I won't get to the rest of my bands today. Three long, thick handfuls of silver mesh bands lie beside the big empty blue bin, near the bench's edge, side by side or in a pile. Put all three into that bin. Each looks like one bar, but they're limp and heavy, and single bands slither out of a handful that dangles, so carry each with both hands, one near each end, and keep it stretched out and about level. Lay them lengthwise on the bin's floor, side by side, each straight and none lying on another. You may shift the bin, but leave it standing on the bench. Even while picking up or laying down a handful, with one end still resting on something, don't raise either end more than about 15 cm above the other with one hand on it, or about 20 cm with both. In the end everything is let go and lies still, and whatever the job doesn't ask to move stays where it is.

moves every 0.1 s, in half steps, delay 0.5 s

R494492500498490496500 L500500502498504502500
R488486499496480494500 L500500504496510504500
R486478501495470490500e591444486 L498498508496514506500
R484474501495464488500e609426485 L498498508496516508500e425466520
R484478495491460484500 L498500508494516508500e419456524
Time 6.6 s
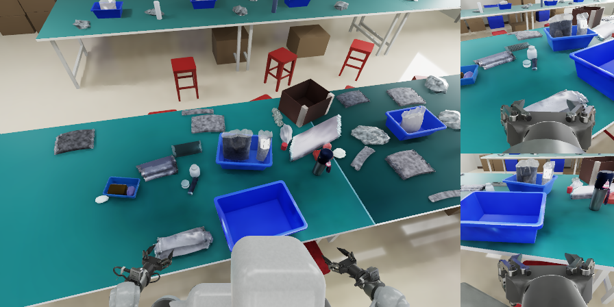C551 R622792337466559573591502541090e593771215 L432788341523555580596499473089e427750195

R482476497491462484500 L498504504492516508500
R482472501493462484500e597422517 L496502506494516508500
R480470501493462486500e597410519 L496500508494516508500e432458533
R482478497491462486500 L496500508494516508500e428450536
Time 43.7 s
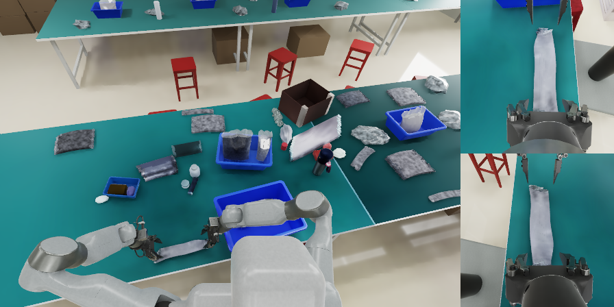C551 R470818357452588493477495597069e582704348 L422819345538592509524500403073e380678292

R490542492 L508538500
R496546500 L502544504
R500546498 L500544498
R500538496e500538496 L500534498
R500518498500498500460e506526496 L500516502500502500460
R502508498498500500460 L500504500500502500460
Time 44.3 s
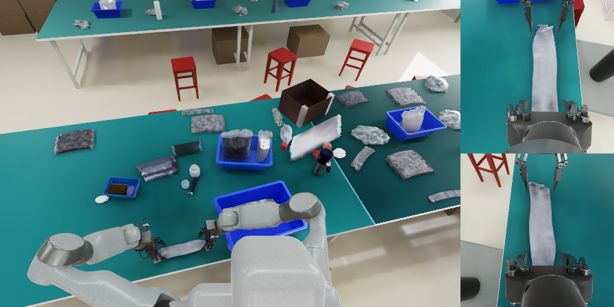C551 R466825356452587493477495597069e578709349 L425827346539592510525500403073e381683297

R504500502498500500460 L500498502500500502460
R504500502500500500460 L500498500500500500460
R504500498500500500466 L500498502500500500466
R504500498500500500467 L500498502500500500466
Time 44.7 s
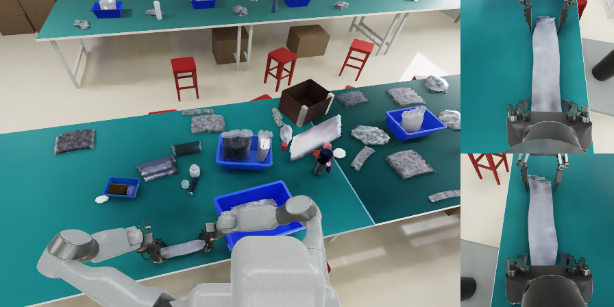C551 R466832356452588493476495597064e577714348 L425834345539592510524500403068e382687301

R502500498498500500467 L500498502500500500466
R502484500 L500484502
R502470500 L500470502
R500432502 L500436502
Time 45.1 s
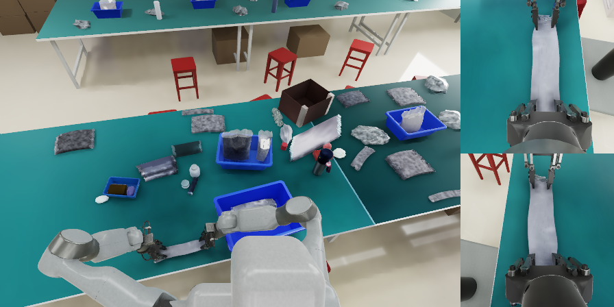C551 R466833356452587493476495597035e577715348 L425834345539592509524500403035e382687301

R500406502 L498410502e478462423
R502402508 L498410506e480466423
R504416508 L500422506
R504436504 L498440502
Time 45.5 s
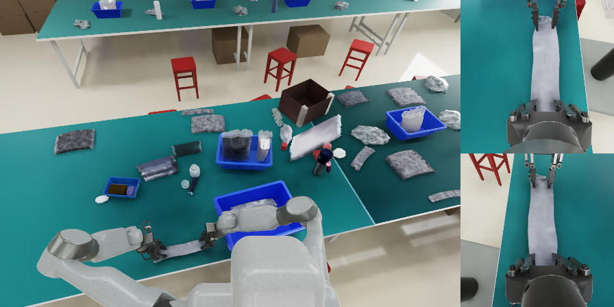C551 R466831356452587492476496597034e578714348 L426832345539592509524499403035e381685299

R502446504 L498452502
R502468504 L496474502
R502486504e498478500 L496490502
Re496486500
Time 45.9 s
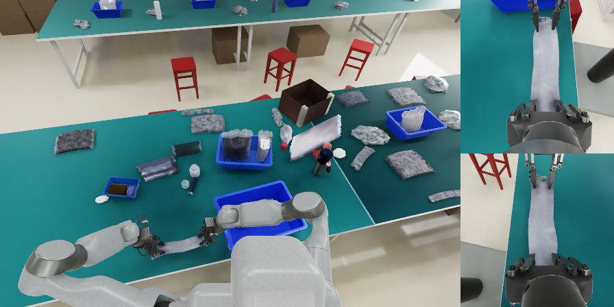C551 R466816356452587492476496597034e581705348 L426816345539592509524499403035e379679288

hold
L496502502
L496502502
L496502500
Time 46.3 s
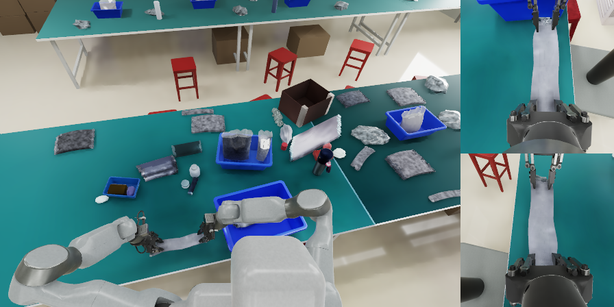C551 R466807356452587492476496597034e583700348 L426808345539592509524500403035e379674284

L496500500
hold
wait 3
R524476507 L520476505
R545450512 L542450510
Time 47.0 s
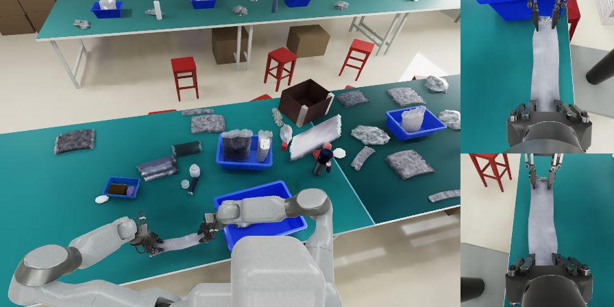C551 R466807356452587492476496597034e583698348 L426808345539592509524500403035e379673284

R565426521500500498490 L563426517500500500490
R573418524498500498490e554416471 L569420519
R579418526e554412463 L575420522500500500490
R585422526498500498490 L581424520e512480507
R589428524 L585430520e513484515
R591432529498500498490 L587434522500500498490
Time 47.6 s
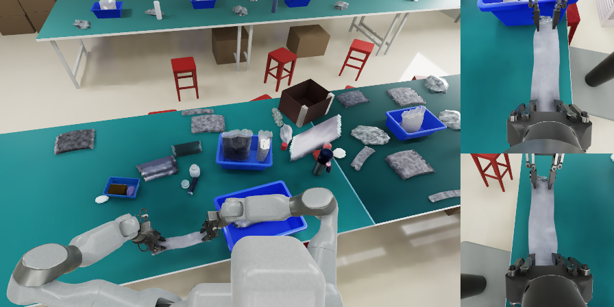C551 R473799357452588491475496597034e589691345 L433800346539592508525498403035e381669284

R585450526 L581452520
R575462526498500498490 L571468518
R569472519e534472468 L565476515498500500490
R571486522e534482470 L565492515
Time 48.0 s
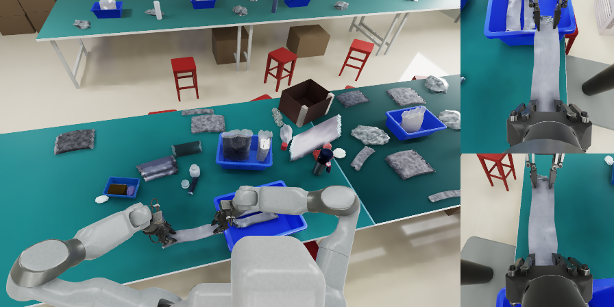C551 R488784361454588489474498597034e599678338 L448785350539592508526497404035e384663286

R575500524498500498490 L569504519
R575508522 L569510515e551480565
R573512524 L567514517498500500490e557478565
R575514522498502500490 L567518515
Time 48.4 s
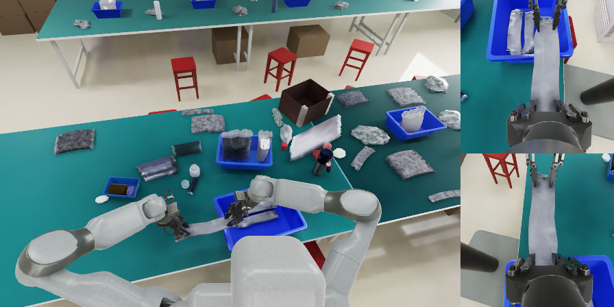C551 R501777364455588487473500596034e608673332 L462777353539592507527496404035e389659291

R573516522496502500490 L567520515
R573516524496500498490 L567518515498498500490
R575518524 L567518515e561496555
R575520522e529524485 L567518515e565494553
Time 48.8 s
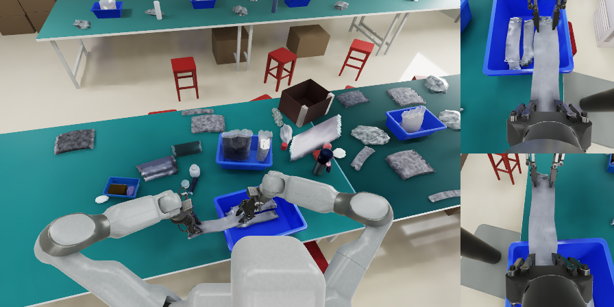C551 R517777368456589486472501596034e614672327 L477778357539592506527495404035e398656304

R575520520496502500490e529526485 L567518515
R573520522 L567520515498498498490
R573520522498500498490 L567518515
R575520520 L567518515e566506541
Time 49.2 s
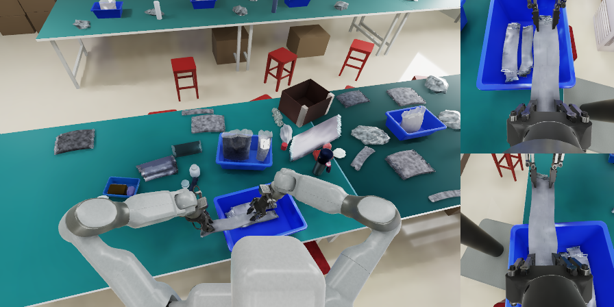C551 R530780372458589484471504596034e620674324 L491781360539592506528494404035e409656316

R575520522498500498490 L567520515498500500490e570506540
R575522522 L565520517
R569534519496502498490 L559532515498498500490
R567544517 L557542513
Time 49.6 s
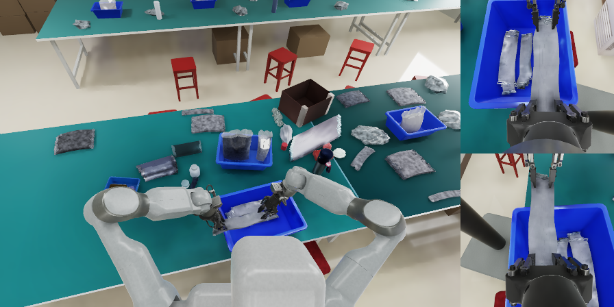C551 R544784375458589482471505595034e624677321 L505785363540592505529493405035e421656326

R563550515 L554546511
R553558513498500498490 L544554508
R544568510 L534564506498498498490e516566535
R536572508 L526568501e508574532
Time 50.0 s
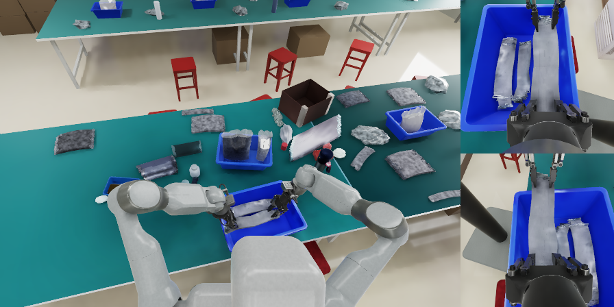C551 R556787379459589481470506595034e626679320 L517788366540592505529492405035e432659333

R528574505 L520570501
R524578505 L514572501
R520578503 L510574498
R512578501 L504576498e495578518
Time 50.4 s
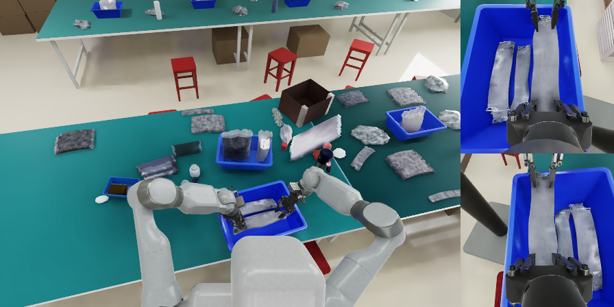C551 R567798382460589480470508595034e626685322 L528800369540592505529492405035e441669341

R508578500 L500576498e487584515
R506574500 L498572494
R506566500 L498562496
R506560500 L498558498
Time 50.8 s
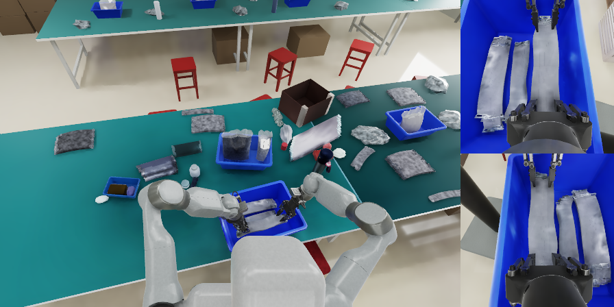C551 R570812383460589480470508595034e624692326 L532814369540591505530492405035e444682346

R504536500498500498523 L496536498498498500522e490542502
R504516500498500498523 L496514498498498500522e484526499
R500502504500500500520e504510496 L498500500498498500520
R498502502500500500507e506510496 L504498496498500498507
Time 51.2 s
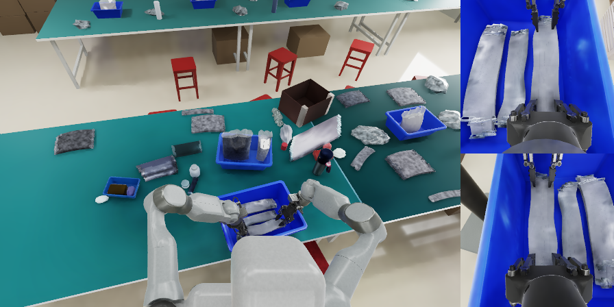C551 R571824383460589479470508595034e621699329 L532826369540591505530492405035e444693348

L504500494
L504500494
L500502494
L500500496
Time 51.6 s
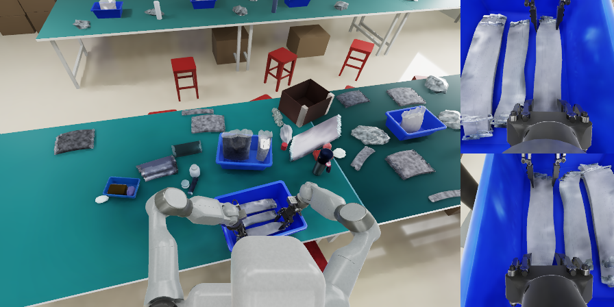C551 R572830383461590479470509595055e619703331 L531832370539592504531492405054e444699349

R498484500 L500484496
R500468500 L500468498
R500428502 L502430502
R500400504 L502402502
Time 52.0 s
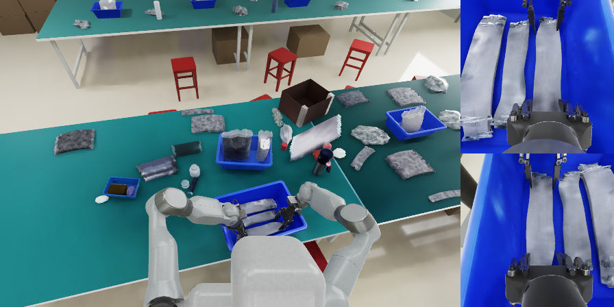C551 R572830383461590479470510595056e619703331 L531832369540592504530491405056e443699348

R498384508 L504386504e469428482
R498384506 L502390502e473428479
R498384506 L502390500
R498382506 L500390500
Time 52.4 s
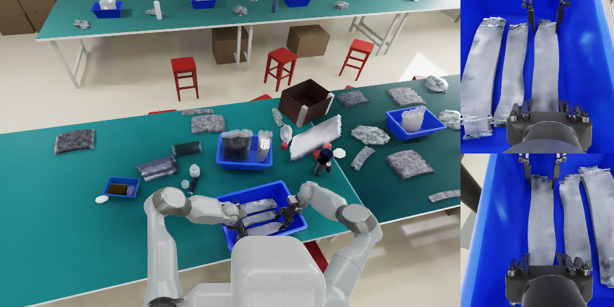C551 R572825382461590478470511595056e621700329 L531826369540592503531490405056e441694347

R498396506 L500404500
R496412506 L502418502e509422472
R498432504 L502436500e521426475
R498442502 L498448504
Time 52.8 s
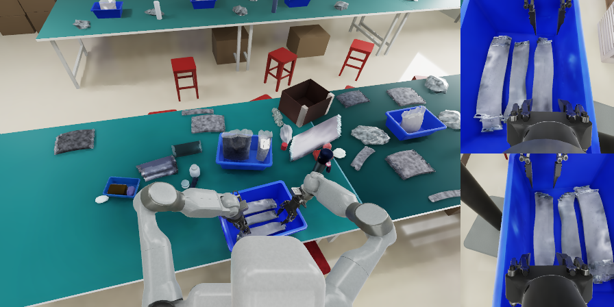C551 R572806382461590478470511595056e625691324 L531806369540592503531490405056e437683345

R498466502 L496474500
R496486502 L498492500
hold
Le506492498
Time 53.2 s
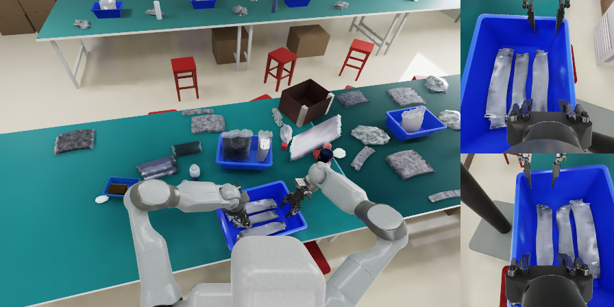C551 R572788382461590478470510595056e628683319 L532788369541591503531489405056e435670340

Le506492498
hold
hold
hold
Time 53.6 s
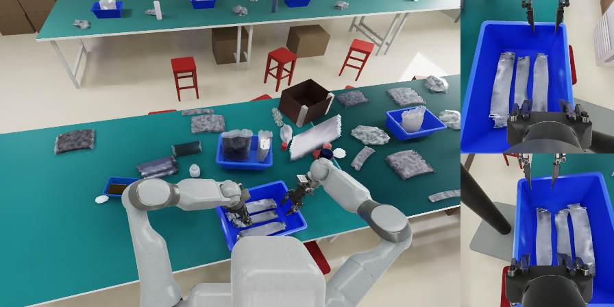C551 R572782383461590479470509595056e628681318 L532783369541591504530490405056e437664337

hold
hold
hold
hold
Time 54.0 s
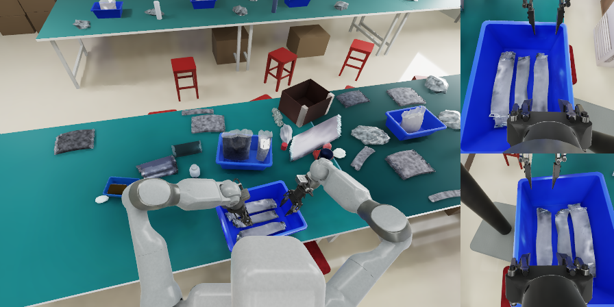C551 R572782383461590479470509595056e628681318 L531783369540591504530490405056e437663337

hold
hold
hold
hold
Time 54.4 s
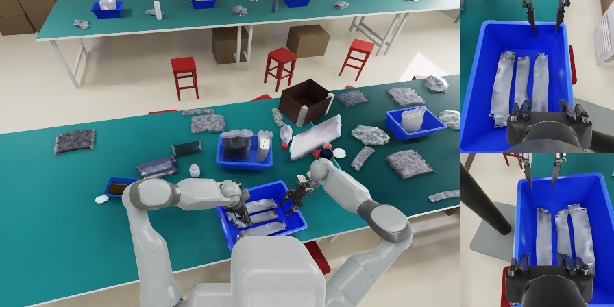C551 R572782383461590479470509595056e628681318 L531783369540591504530490405056e437663337

hold
hold
hold
hold
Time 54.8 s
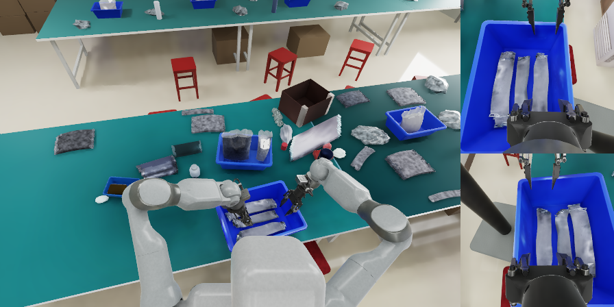C551 R572782383461590479470509595056e628681318 L531783369540591504530490405056e437663337

hold
hold
hold
hold
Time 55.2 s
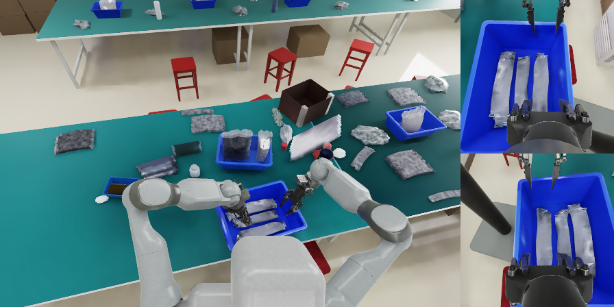C551 R572782383461590479470509595056e628681318 L531783369540591504530490405056e437663337

done
